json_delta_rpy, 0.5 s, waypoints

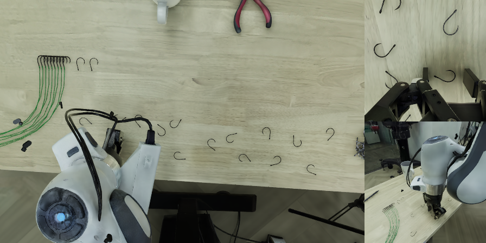R 460 150 11, -1 0 -100, -98 20 1, 51. Camera 645 -10 751, -15 2 -99, 1 -100 -2

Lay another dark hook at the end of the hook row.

{"arm": {"position": {"x": -0.2, "y": 0.0, "z": 2.8}, "rotation": {"roll": 0.0, "pitch": -0.1, "yaw": 0.0}, "grip": 0.00}}
